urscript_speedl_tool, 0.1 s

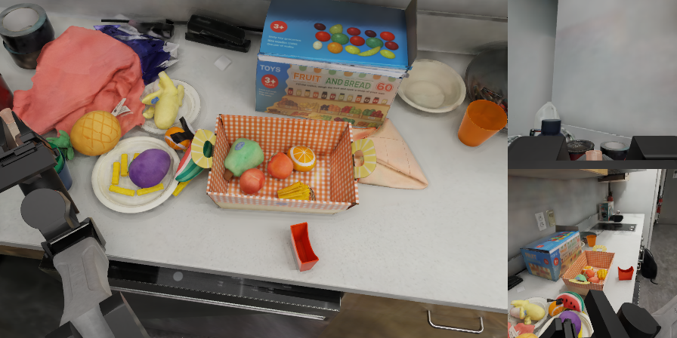R -406 574 429, -49 -47 73, 84 -2 54, 16. Camera 769, 0 86 51, 100 0 0

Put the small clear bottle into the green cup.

speedl(in_tool([-0.091, -0.004, -0.028, 0.00, -0.13, 0.01]), a=5)
rq_move(255)
